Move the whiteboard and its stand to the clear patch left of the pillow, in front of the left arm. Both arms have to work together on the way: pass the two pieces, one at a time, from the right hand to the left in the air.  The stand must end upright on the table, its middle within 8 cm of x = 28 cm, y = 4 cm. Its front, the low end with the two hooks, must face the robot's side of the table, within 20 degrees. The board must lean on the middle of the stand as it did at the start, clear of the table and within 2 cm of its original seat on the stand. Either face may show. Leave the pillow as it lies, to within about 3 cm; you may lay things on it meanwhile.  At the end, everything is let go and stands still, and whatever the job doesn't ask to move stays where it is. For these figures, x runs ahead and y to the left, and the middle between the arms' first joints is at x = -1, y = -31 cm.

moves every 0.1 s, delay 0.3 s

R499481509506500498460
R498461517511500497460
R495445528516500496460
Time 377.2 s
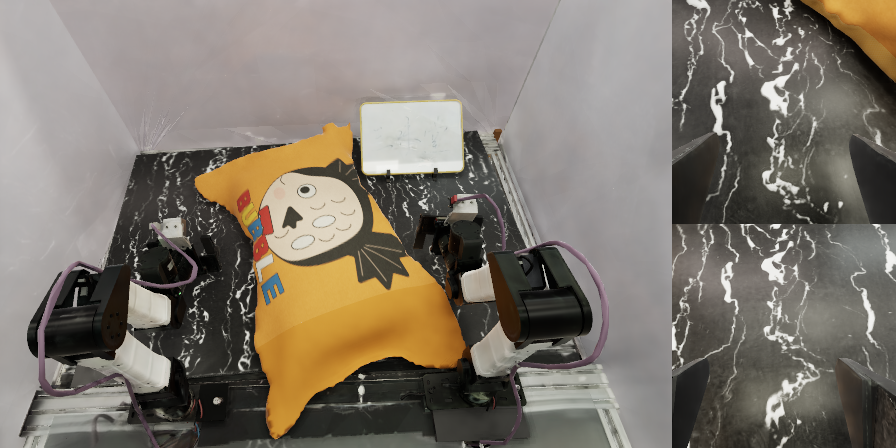C555 R559705388499533594600508498089 L408707378499533594600493504090

R493429539521500494484
R488427549523501494489
R485434551521501494500
R483440554520502494500
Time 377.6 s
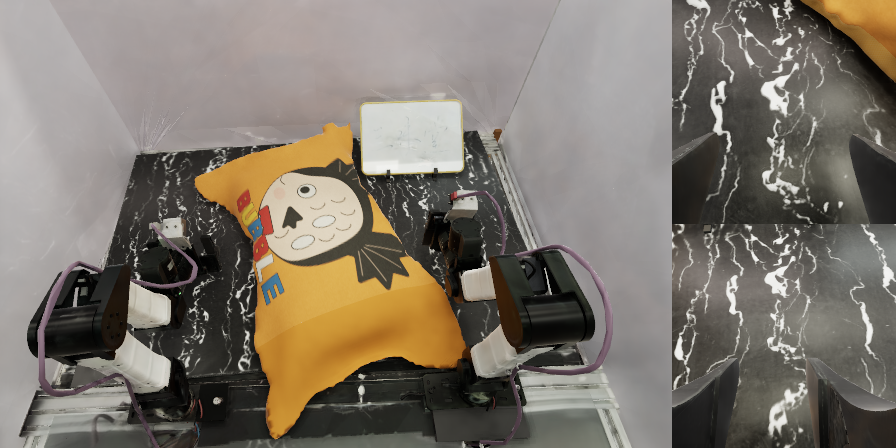C555 R558699391499528596600507499043 L408707378499533594600493504090

R482445555519503494500
R489457539515503495500
R496467523511503497500
R503477509508503498500
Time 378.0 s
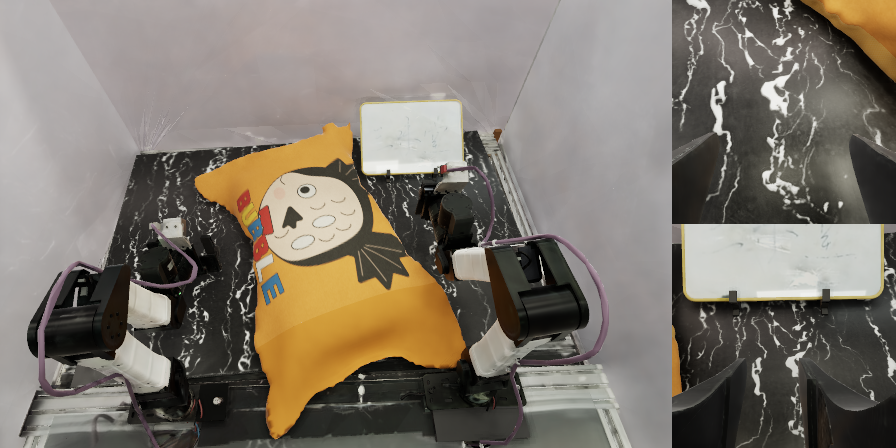C555 R552684405498511599600503501036 L408707378499533594600493504090

R503480507507502499500
R503480507507502499500
R502481507506502499500
R501483506506501499500
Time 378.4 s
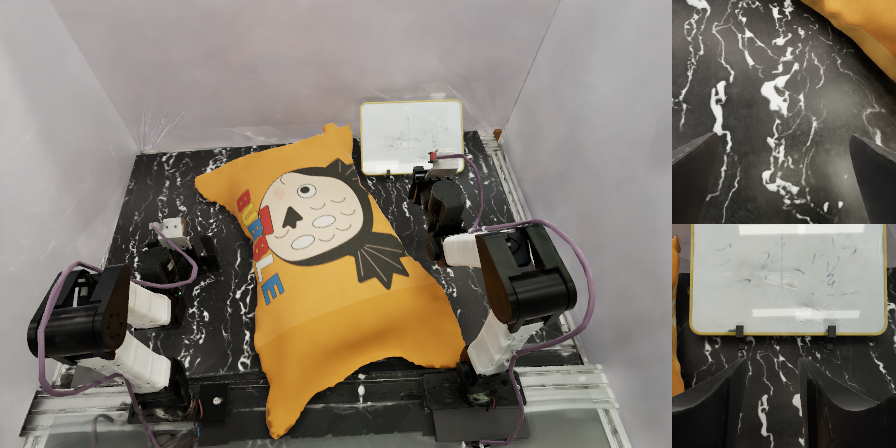C555 R549679411499506600600500501036 L408707378499533594600493504090

R501487505504501500500
R501494502
hold
hold
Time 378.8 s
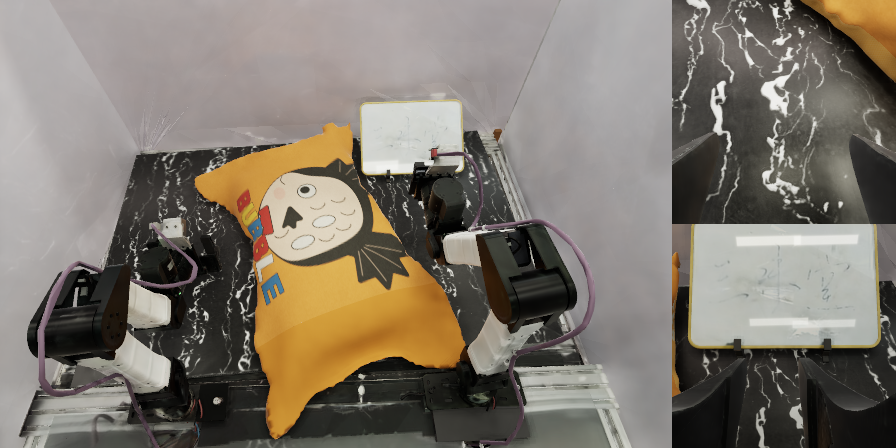C555 R550675413501501600600499499036 L408707378499533594600493504090

R499502500
R499502500
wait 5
R500502500
R496509506492500500500
R492515512485499500500
R488522517478499501500
R485531516473499501500
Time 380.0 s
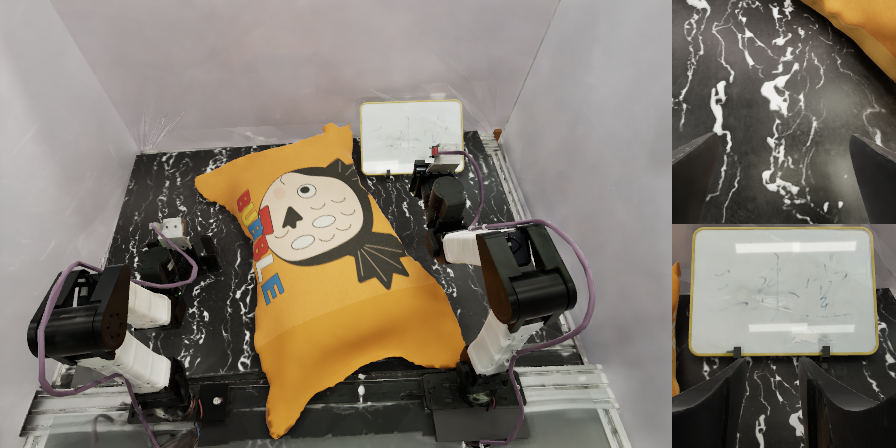C555 R550674413501500600600500499036 L408707378499533594600493504090

R484542513469499501500
R485547511467500501500
R486549509467500501500
R486546507467500501500
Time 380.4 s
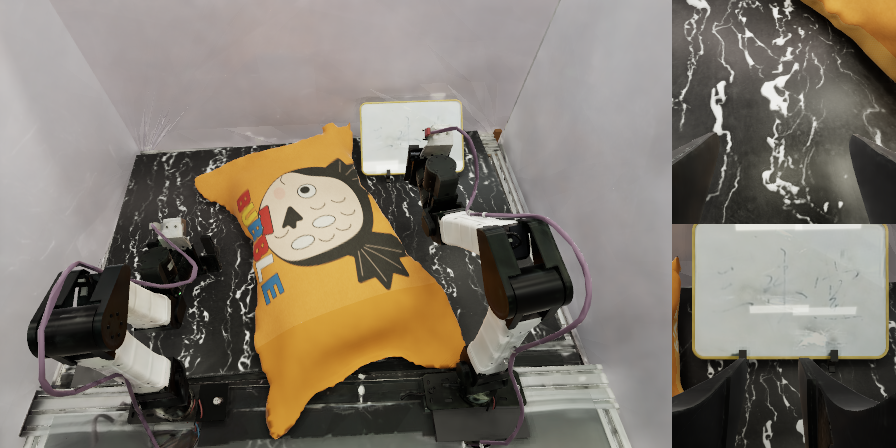C555 R547673421500512599600499500036 L408707378499533594600493504090

R486544505467500501500
R486543504467500501500
R485542503467500502500
R485543501467499502500
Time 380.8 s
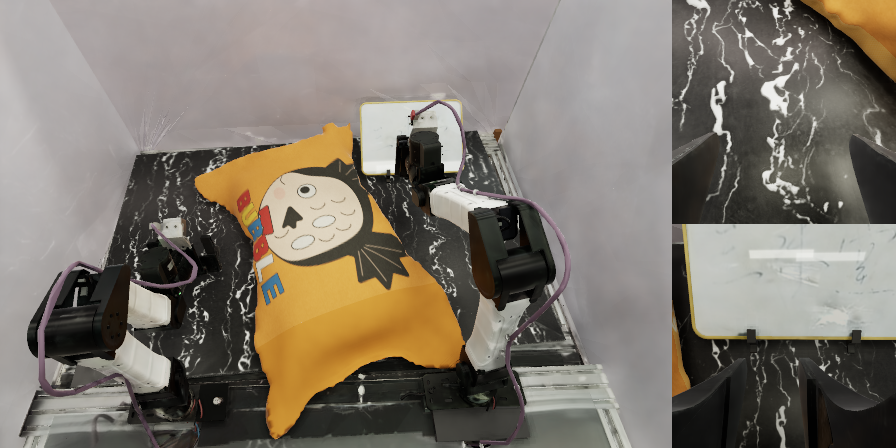C555 R542681428500537593600498501036 L408707378499533594600493504090

R485544500466499502500
R484544498466499502500
R488537491473499502500
R491537487479499502500
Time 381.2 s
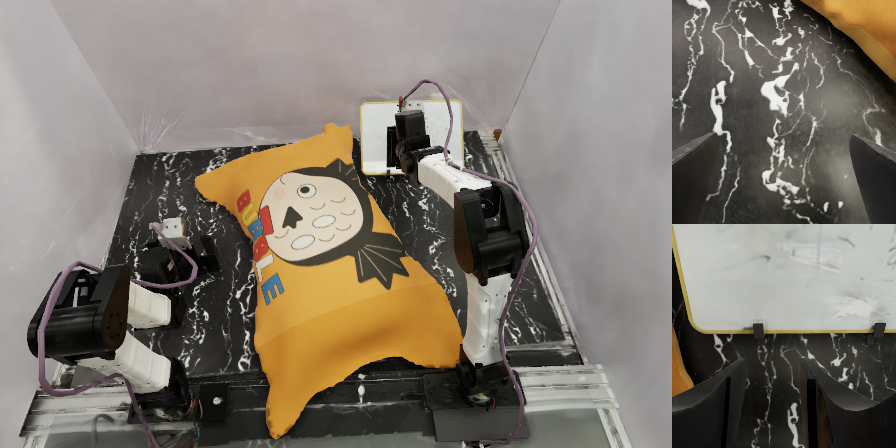C555 R539687434501555583600498500036 L408707378499533594600493504090

R495534484484499501500
R495526493490500502500
R495522499494500502500
R496519499495500502500
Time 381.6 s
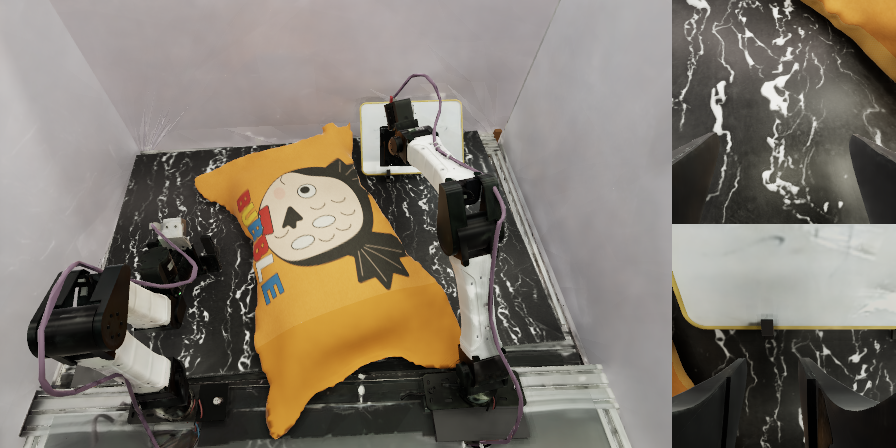C555 R536697438501573568600497501036 L408707378499533594600493504090

R496515500496500502500
R496512500496500503500
R496511500496500503500
R496512500496500502500
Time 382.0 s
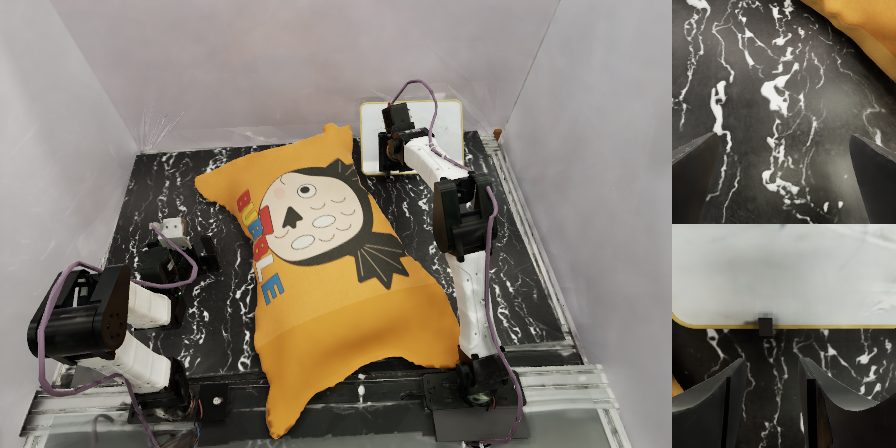C555 R535702438502576564600497501036 L408707378499533594600493504090

R496512499496500502500
R497511496496500502500
R498509494496500502500
R498506494497500502500
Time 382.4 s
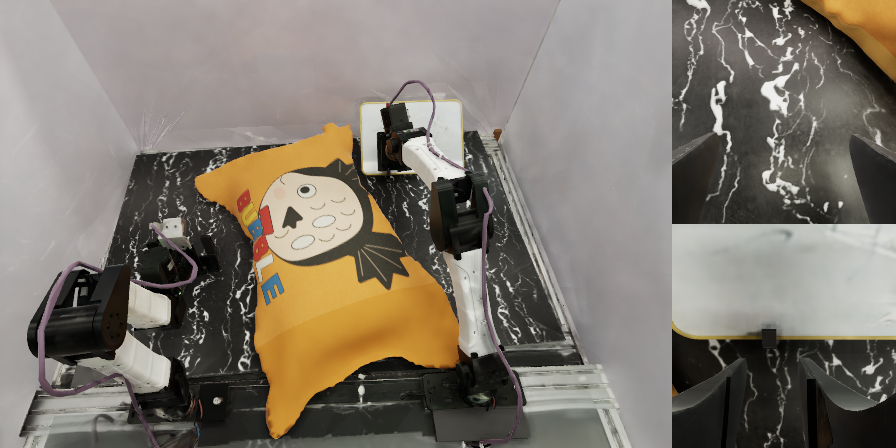C555 R535704440501577564600497501036 L408707378499533594600493504090

R497506494497500502500
R497506494497500502500
R498506494497500502500
R499505495
R500505496
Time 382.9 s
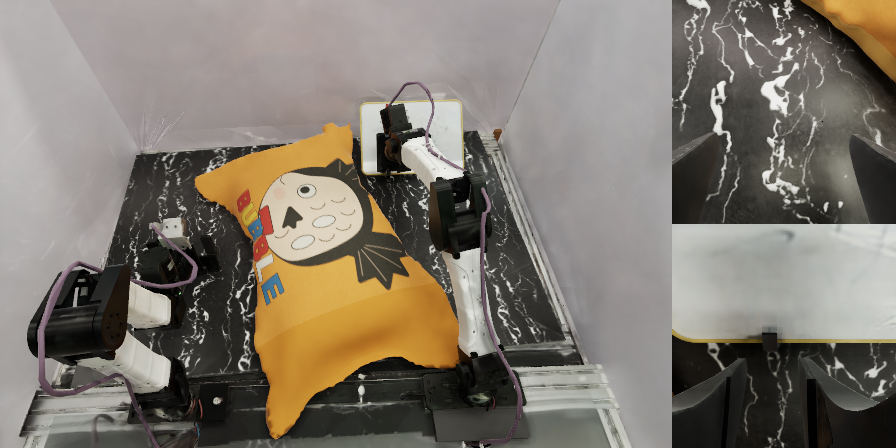C555 R534705440501577564600497501036 L408707378499533594600493504090

R500504497
R500504498
R500503498
R501503499
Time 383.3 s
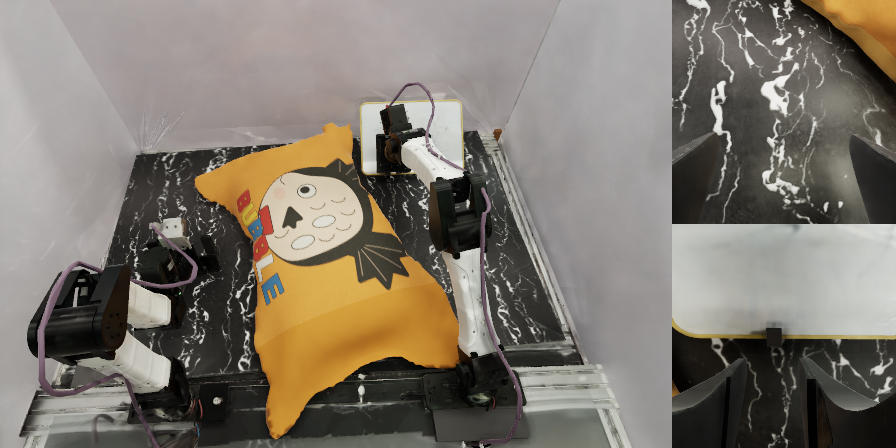C555 R534706440500578562600499502036 L408707378499533594600493504090

R501503499
R501503499
R500503499
R501502499
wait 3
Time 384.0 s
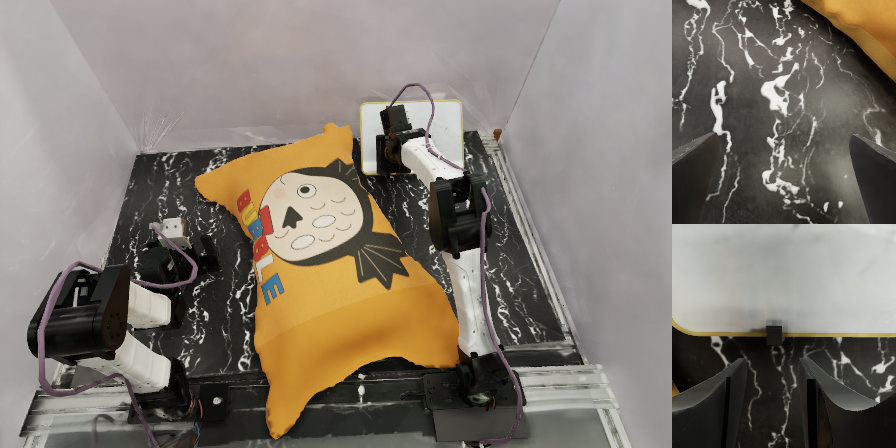C555 R534706439500579562600499502036 L408707378499533594600493504090

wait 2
R500502504
R500504506
R500506509
R500504511
R500497514
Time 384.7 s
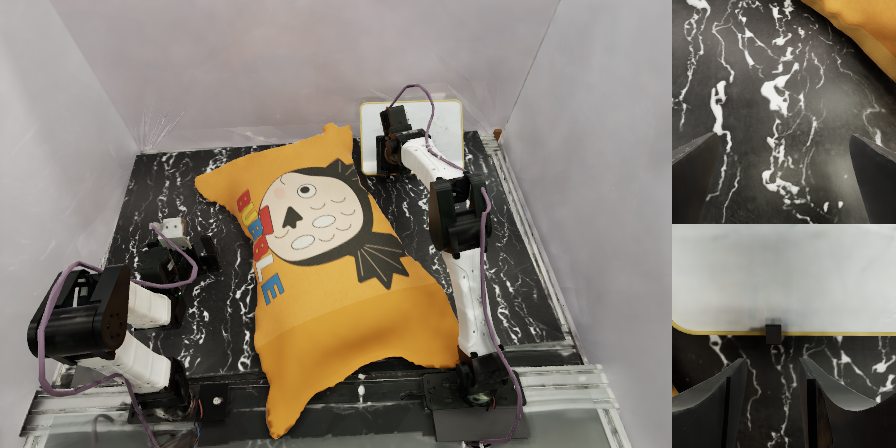C555 R534707439500579561600499502036 L408707378499533594600493504090

R500492515504500500500
R500489515504500500500
R501489512504500500500
R501490508
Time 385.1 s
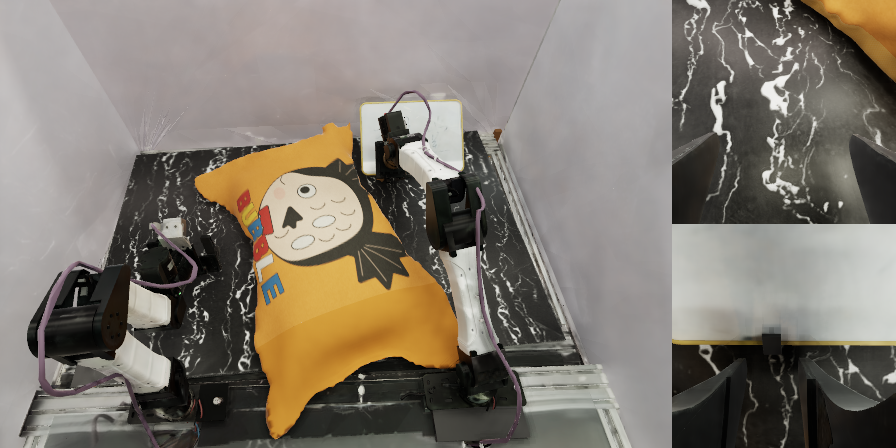C555 R534713440500581559600499502036 L408707378499533594600493504090

R502490506
R502490506
R502490506
R502490506
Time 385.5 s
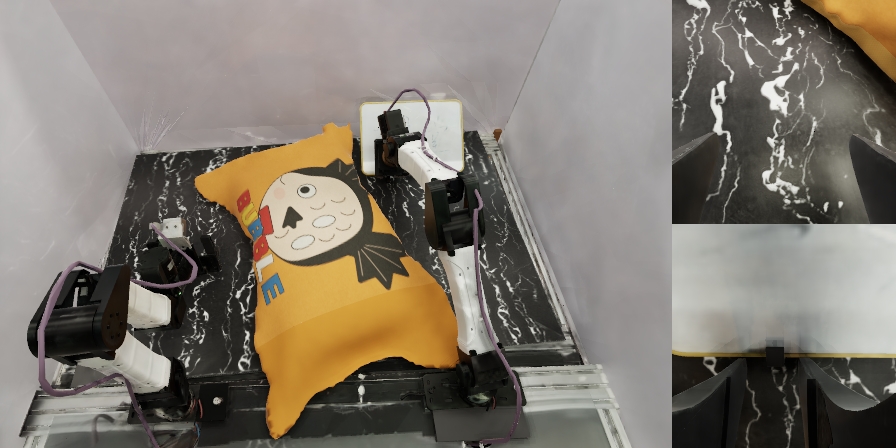C555 R533712441500580560600499502036 L408707378499533594600493504090

R502491505
R502494503
R502497501
R501499500
R500499500
hold
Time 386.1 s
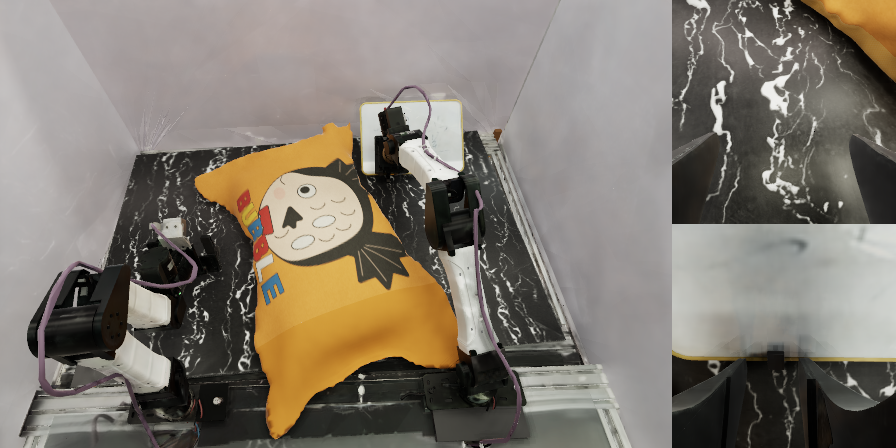C555 R533711443500579562600499501036 L408707378499533594600493504090

hold
R500499500500500500463
R500499500500500500463
R500499500500500500476
R500499500500500500490
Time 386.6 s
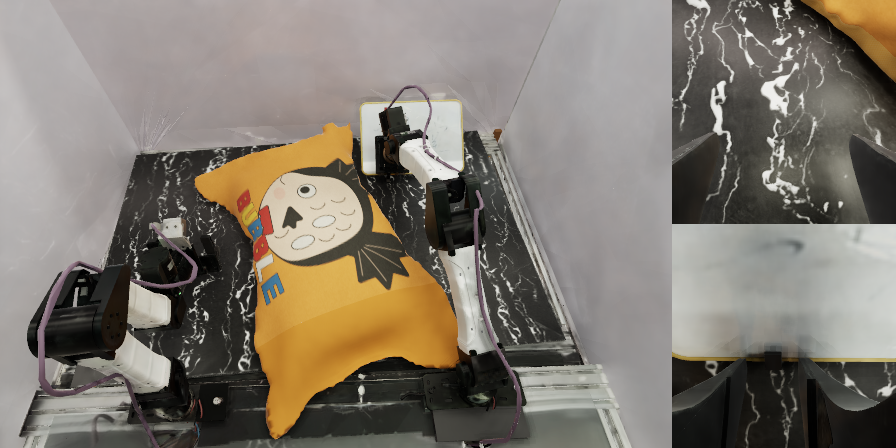C555 R534711443500579562600499502036 L408707378499533594600493504090

R500499500500500500490
R500499500500500500490
R505499494500498500490
R509499487500497500490
R518500475500492500490
R525500464499488500490
R524500468499489500490
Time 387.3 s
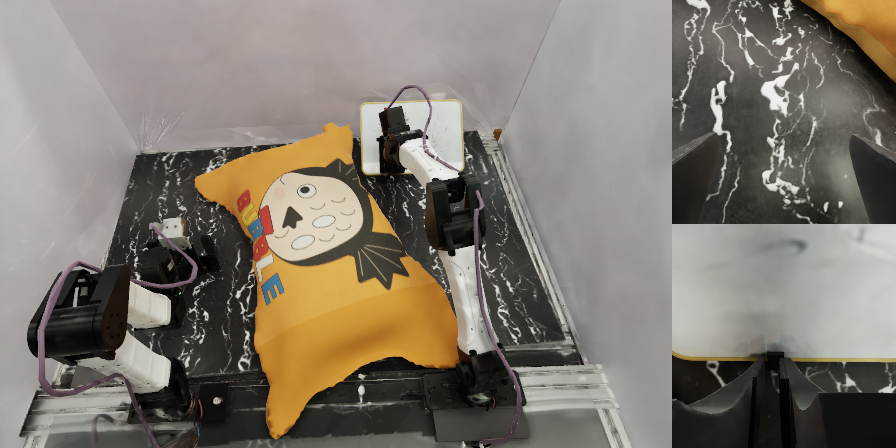C555 R534711443499579562600499503011 L408707378499533594600493504090

R525500468499487500490
R524500468501485500490
R520500467501485499490
R523500463500484499490
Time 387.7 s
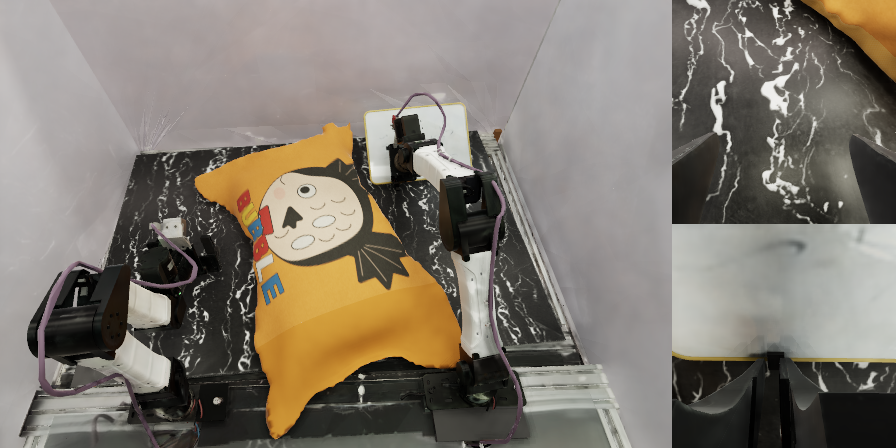C555 R539711435494579561599500510011 L408707378499533594600493504090

R523500463500483499490
R520500465501484499490
R522500462501483499490
R522500461501482500490
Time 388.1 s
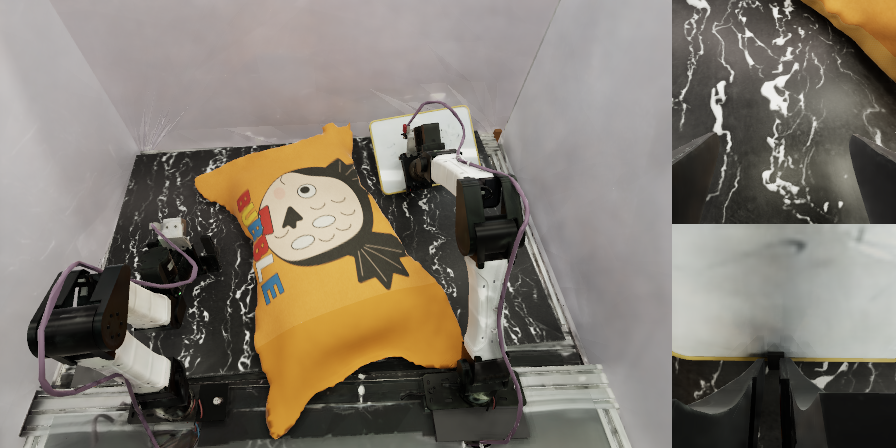C555 R547711427487579560598499522011 L408707378499533594600493504090

R519500464501483500490
R520501462500482500490
R520501460500481500490
R515501461500482500490
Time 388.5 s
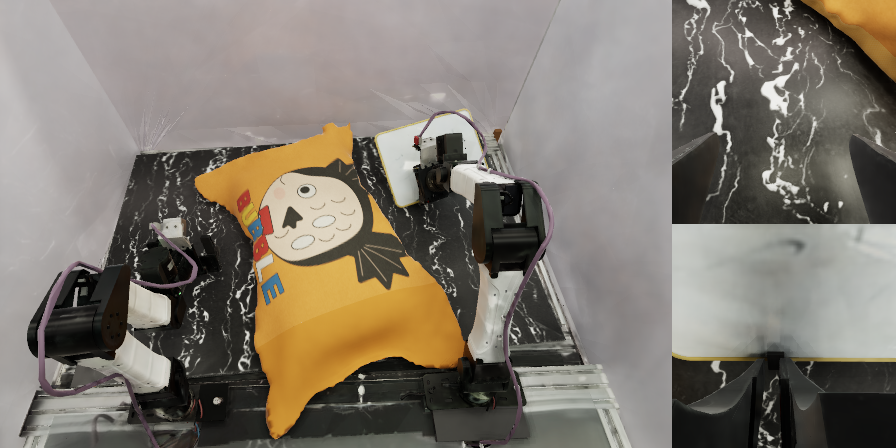C555 R555711418479579558593499535011 L408707378499533594600493504090

R517501457500481500490
R517501455500480500490
R513501458500481501490
R515501456499481501490
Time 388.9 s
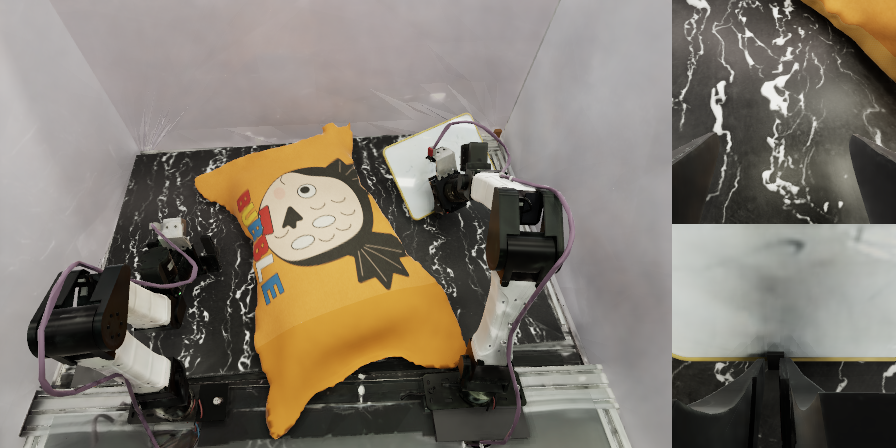C555 R565711408471579554587498549011 L408707378499533594600493504090

R514501455499480501490
R511501457499481501490
R511501454499480502490
R509502455499480502490
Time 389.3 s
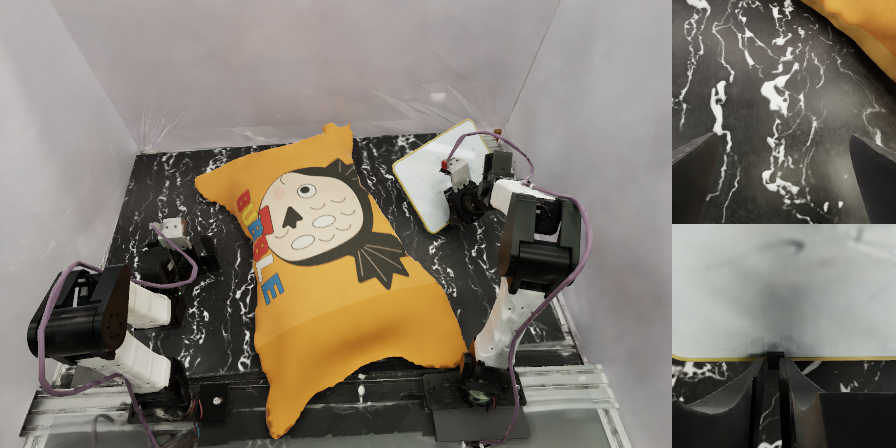C555 R573711399465579550579497561011 L408707378499533594600493504090

R507501456499480503490
R500501465499484503490
R497501468499486504490
R495501471499487504490
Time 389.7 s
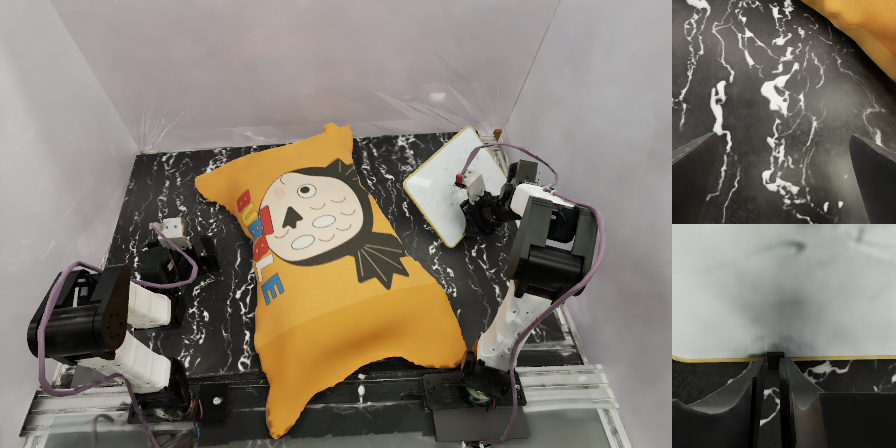C555 R582711390460580544570496571011 L408707378499533594600493504090

R495501471499488504490
R496501472498490504490
R495501475498492504490
R494501477498493504490
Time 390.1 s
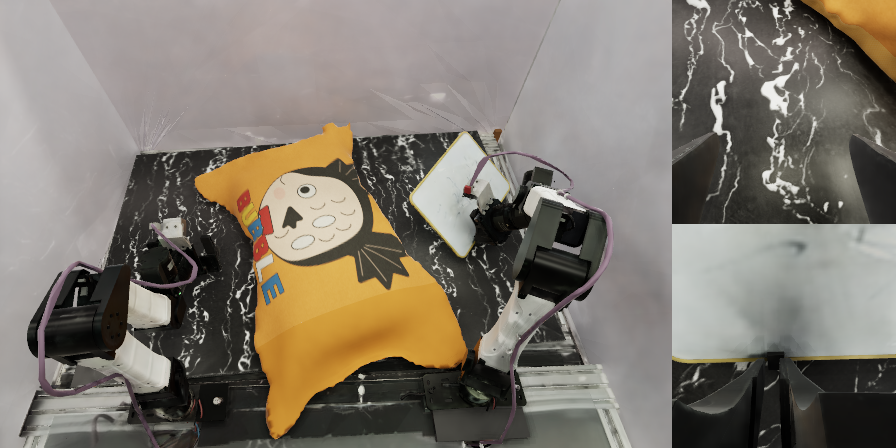C555 R586711384455580540562495579011 L408707378499533594600493504090

R494501478497494504490
R494501479497494504490
R495501479497494504490
R494501482497495504490
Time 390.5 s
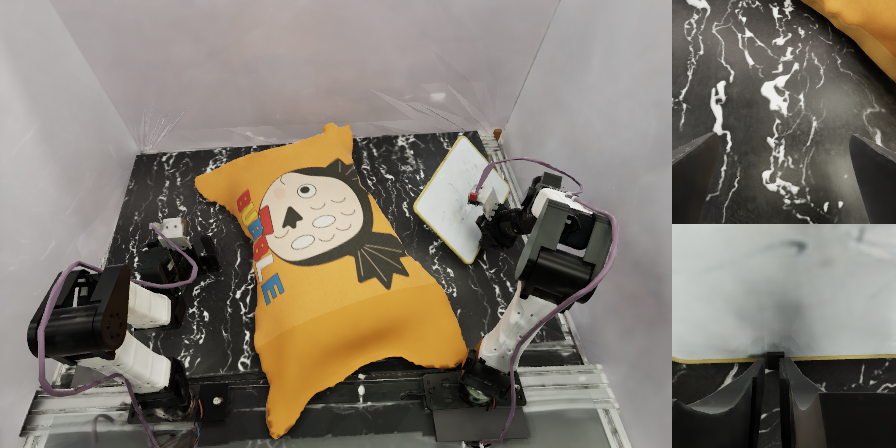C555 R588711380453580538557495582011 L408707378499533594600493504090

R493501485497497504490
R492501487497498504490
R491501489497499504490
R491501489497499504490
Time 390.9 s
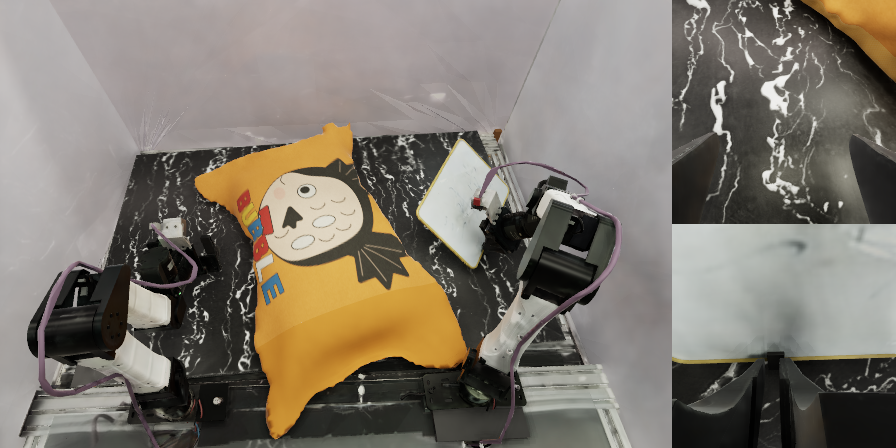C555 R589711378451580536553494585011 L408707378499533594600493504090

R491501489497499504490
R491501490497499504490
R492501491497499504490
R492501492498500503490
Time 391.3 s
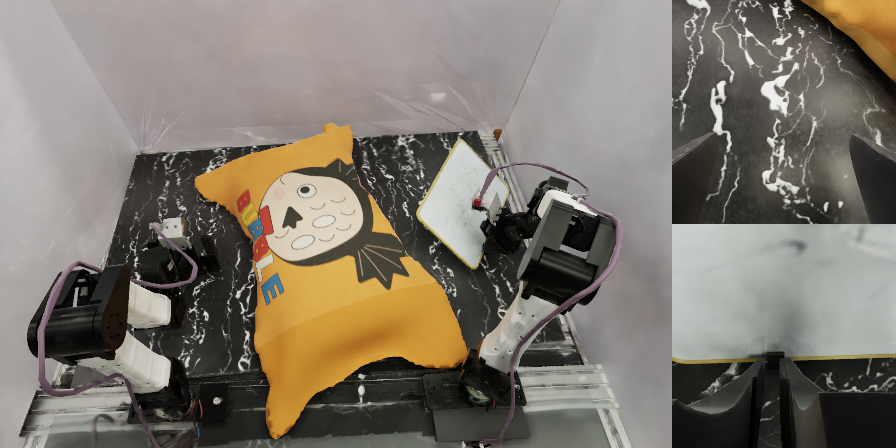C555 R589711378451580535553494585011 L408707378499533594600493504090

R493501493498500503490
R493501495498501503490
R495501497
R496501498
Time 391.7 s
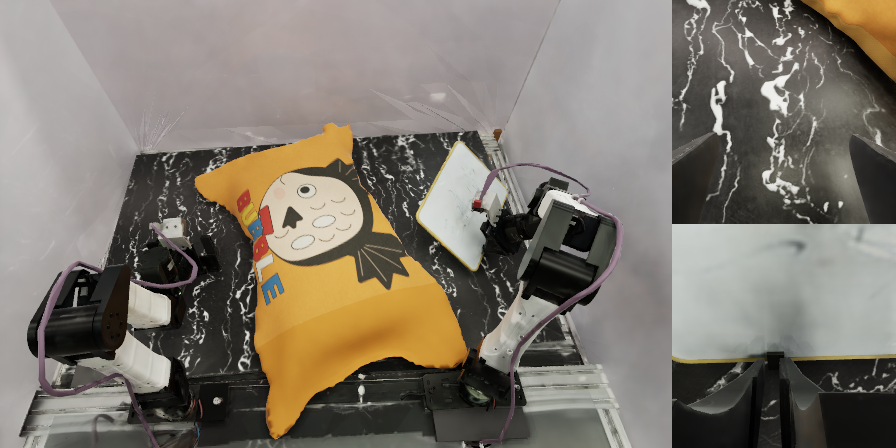C555 R588711376450580534551496586011 L408707378499533594600493504090

R496501498
R497501498
R497501499
R498501499
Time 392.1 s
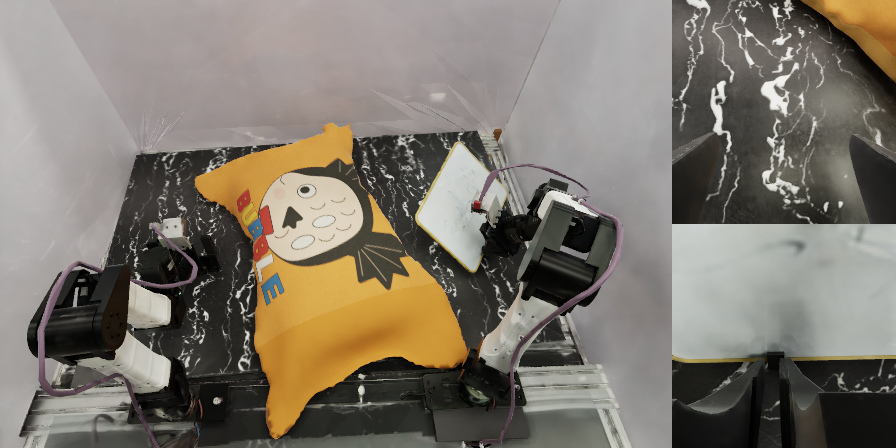C555 R588711375450580533551496586011 L408707378499533594600493504090

R498501500
hold
hold
hold
hold
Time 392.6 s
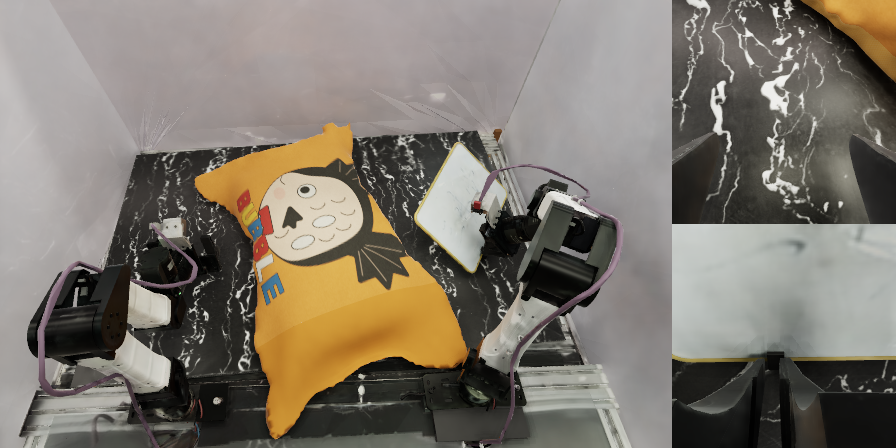C555 R587711375449579533552497586011 L408707378499533594600493504090

hold
R501501500500500499530
R501501500500500499530
R502501501500500499527
R505500505503499498500
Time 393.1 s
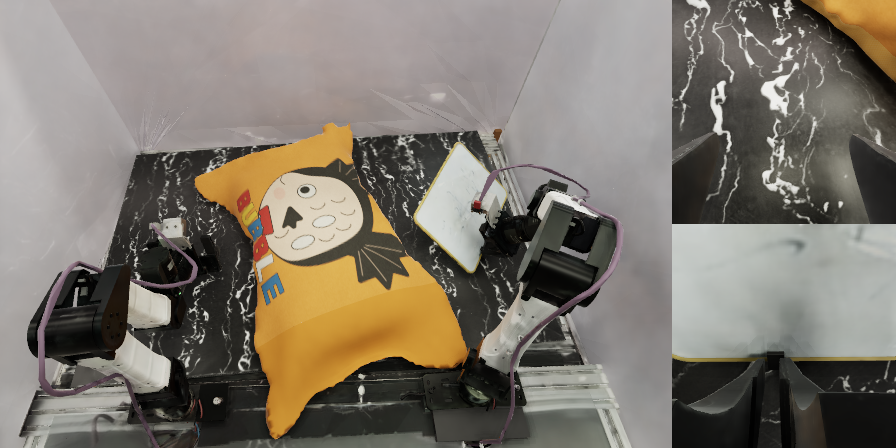C555 R587711375448579533552498585012 L408707378499533594600493504090

R506499507504499497500
R505499507504498497500
R504499506503498497500
R510483502504500496500
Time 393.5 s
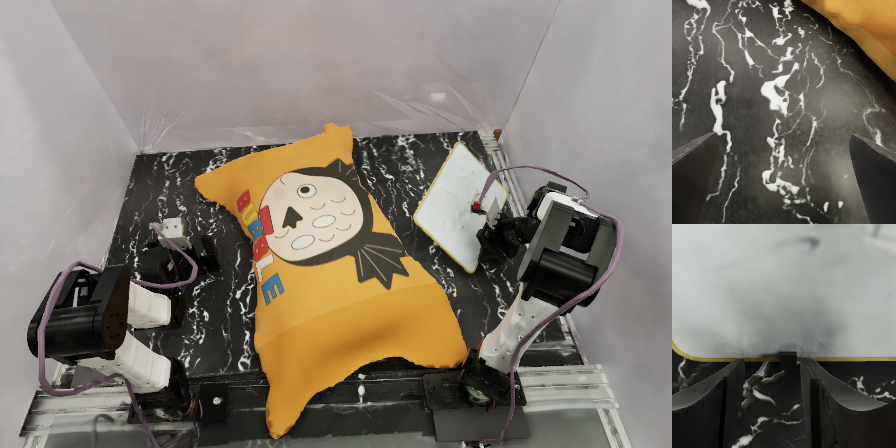C555 R586711373447579531553502585039 L408707378499533594600493504090

R516467498504502495500
R508456504507508491500
R500447513510513487500
R490447518511517484500
R484456520510521483500
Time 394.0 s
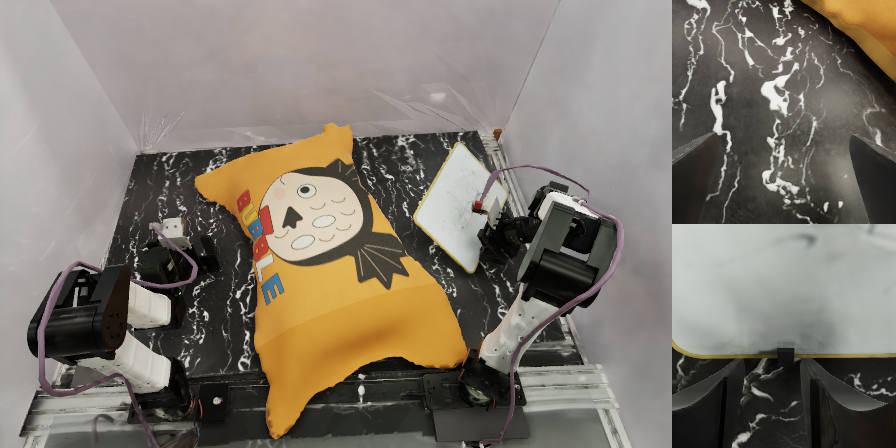C555 R587709373448579533554500584039 L408707378499533594600493504090

R486465520508524484500
R491467521508527484500
R495465523510529484500
R497463524512530483500
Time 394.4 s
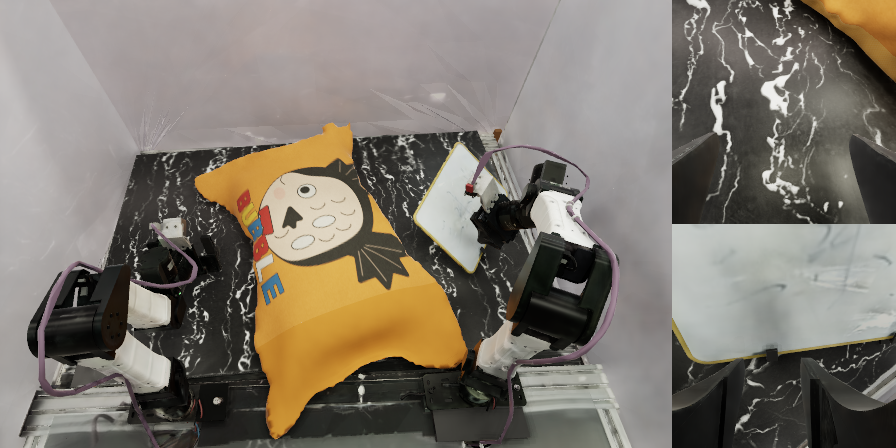C555 R581693377462579547560483578039 L408707378499533594600493504090

R498465523513530483500
R499466523514531483500
R500467523515531482500
R501464524517532482500
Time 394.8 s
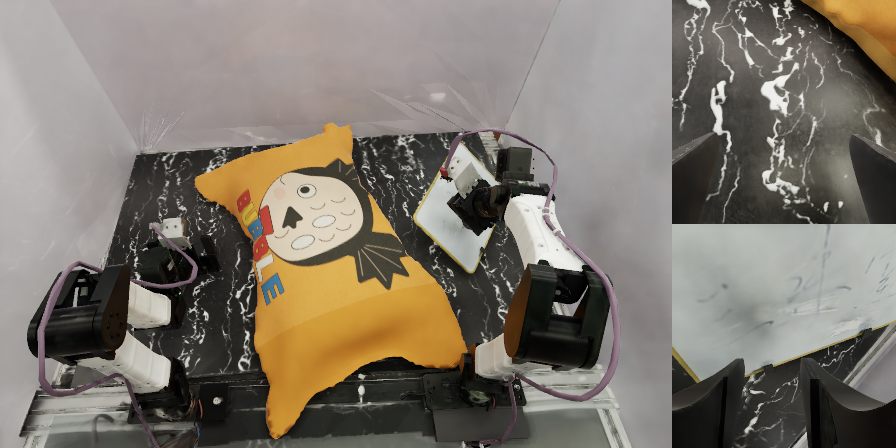C555 R573685383481579558569469565039 L408707378499533594600493504090

R502462526519532482500
R503462529521532482500
R503465529521532482500
R501467527521532482500
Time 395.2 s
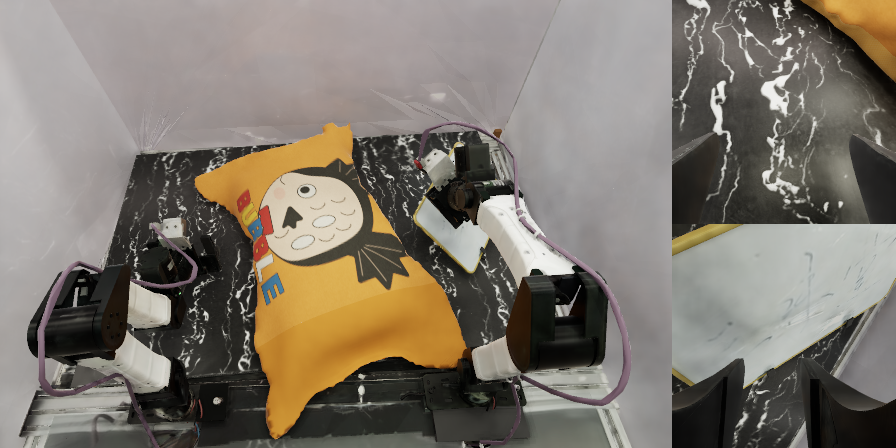C555 R567682385500578563574457552039 L408707378499533594600493504090

R500466525521531482500
R499463524523531482500
R499463522523531482500
R498464520523531482500
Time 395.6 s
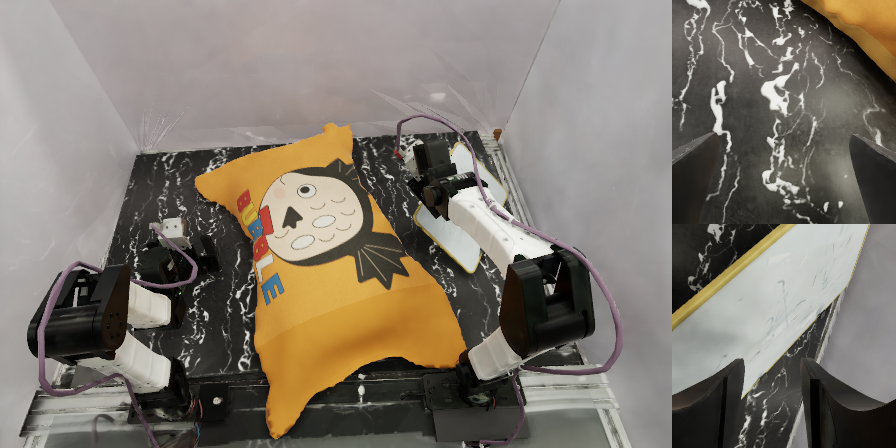C555 R561678392528568568573439530039 L408707378499533594600493504090

R495477519522530482500
R494489515520529482500
R497494509517524485500
R499496505515520487500
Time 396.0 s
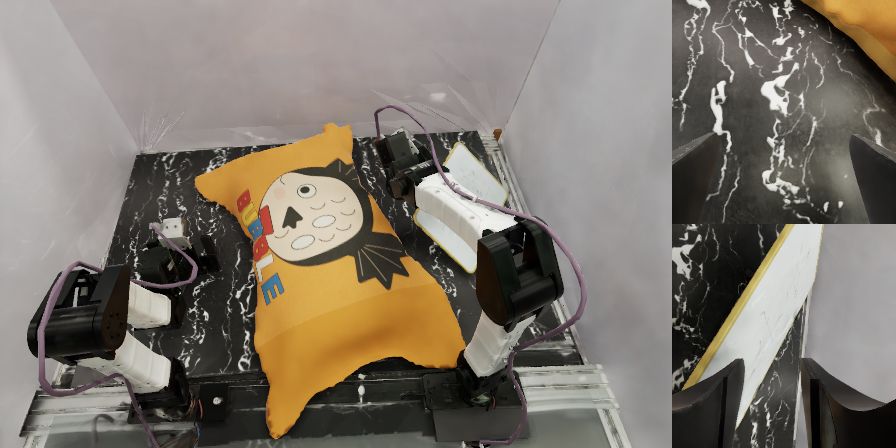C555 R555674399550553569568427507039 L408707378499533594600493504090

R502492503515517489500
R501488505515514491500
R499490505514512491500
R500491503512510491500
